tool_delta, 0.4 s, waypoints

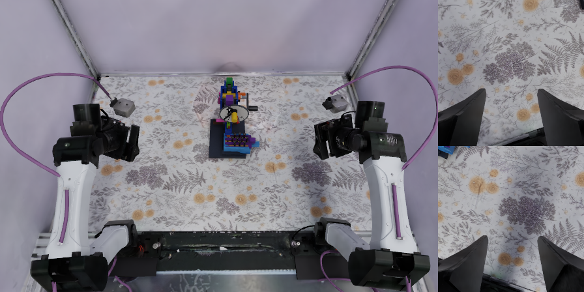R 312 724 433, -24 75 62, 93 0 36, 59. L -273 723 429, 23 74 63, 94 0 -34, 60. Camera 958, 0 86 51, 100 0 0

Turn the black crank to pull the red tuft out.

R503501499500501500501 L500500500500500500499
